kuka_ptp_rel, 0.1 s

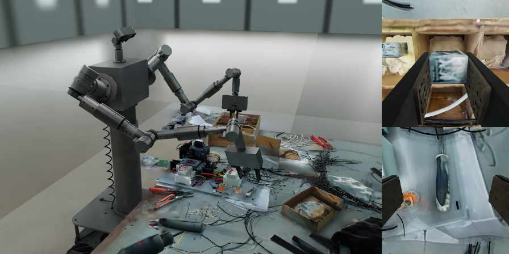R joints 155 -97 -65 -41 14 86 -70, 698 -177 102, 21 30 -93, 96 -24 14, 78. L joints 45 105 -109 -93 -12 128 72, 483 395 153, 2 -17 -98, -100 -5 -1, 26. Camera 937 -1615 865, -32 88 -34, 94 34 0

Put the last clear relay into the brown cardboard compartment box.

L: PTP_REL {A1 0.57, A2 0.25, A3 -0.08, A4 -0.07, A5 0.06, A6 -0.40, A7 0.26}
L: GRIP(19.6)
